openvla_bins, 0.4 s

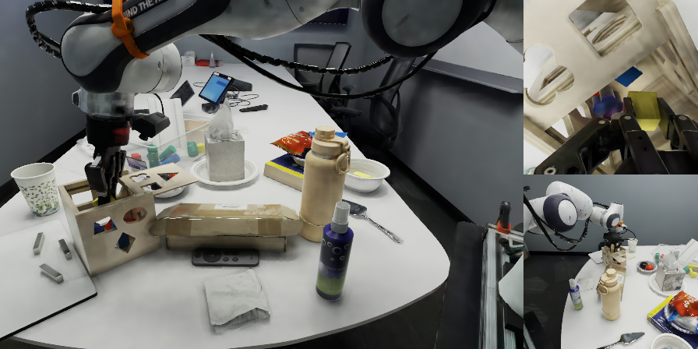R -310 47 621, -15 94 29, 7 31 -95, 27. Camera 450, 3 -90 -44

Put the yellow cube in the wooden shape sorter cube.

125 140 132 128 128 128 0
